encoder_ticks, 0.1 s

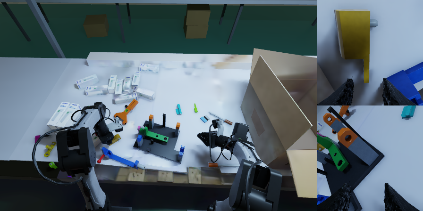R joints -20 91 49 -19 -59 -21, 356 -205 126, 53 72 -46, 48 -69 -54, 37. L joints 11 114 83 -64 2 60, 341 293 51, -8 -5 -100, -76 -64 9, 33. Camera -53 -8 872, 62 3 -78, 4 -100 -1
1820,3089,2607,1830,1376,1813,37,2172,3343,2997,1316,2068,2735,33

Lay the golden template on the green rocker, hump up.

1820,3089,2607,1830,1376,1813,37,2171,3350,2965,1366,2066,2734,33
